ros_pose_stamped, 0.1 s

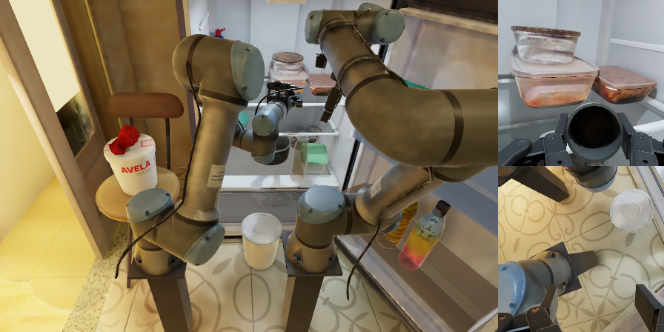R 240 -277 452, -22 30 -93, 87 -38 -33, 70. L 525 -214 403, 91 -42 -8, -41 -91 11, 46. Camera -567 -10 878, 80 -3 -60, -3 -100 2
right_pose: {position: {x: 0.2395, y: -0.2773, z: 0.4515}, orientation: {x: -0.830, y: -0.525, z: 0.013, w: 0.189}}
right_gripper: {position: 0.0701}
left_pose: {position: {x: 0.5248, y: -0.2142, z: 0.4031}, orientation: {x: 0.726, y: -0.119, z: 0.653, w: 0.180}}
left_gripper: {position: 0.0464}

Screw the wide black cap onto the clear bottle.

right_pose: {position: {x: 0.2515, y: -0.2704, z: 0.4450}, orientation: {x: -0.824, y: -0.530, z: 0.044, w: 0.197}}
right_gripper: {position: 0.0696}
left_pose: {position: {x: 0.5112, y: -0.2137, z: 0.3974}, orientation: {x: 0.692, y: -0.117, z: 0.685, w: 0.198}}
left_gripper: {position: 0.0063}
